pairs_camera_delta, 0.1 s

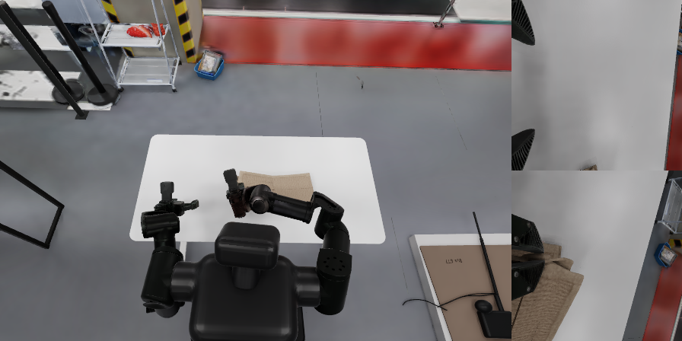R -89 71 1346, -9 -24 97, 96 -27 2, 9. L -319 136 1373, 21 -18 96, 98 3 -20, 95. Camera 1332, 2 -48 -87

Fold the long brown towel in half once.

R: position x=-10 y=+23 z=+26 rotation rx=-0.4 ry=+3.0 rz=-1.7 grip=-9
